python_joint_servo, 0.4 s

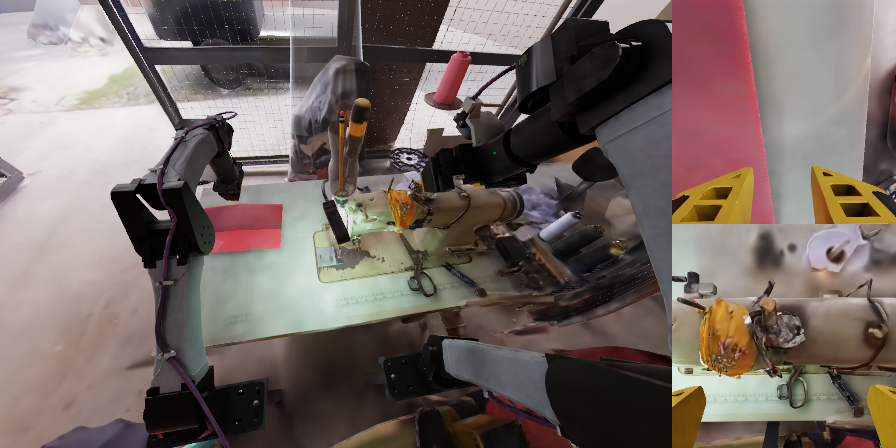R joints -12 77 98 -82 -6 -11, 278 -271 304, 48 1 -88, 1 -100 0, 93. L joints -1 147 143 -73 -5 -85, 545 233 69, 23 8 -97, 97 -11 22, 30. Camera 13 7 561, 59 -13 -80, -15 -99 5
right.servo_j([-0.204, 1.339, 1.702, -1.438, -0.105, -0.191])
right.gripper.move(0.093)
left.servo_j([-0.016, 2.565, 2.499, -1.271, -0.087, -1.481])
left.gripper.move(0.030)

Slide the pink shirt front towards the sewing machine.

left.servo_j([-0.024, 2.590, 2.530, -1.334, -0.081, -1.561])
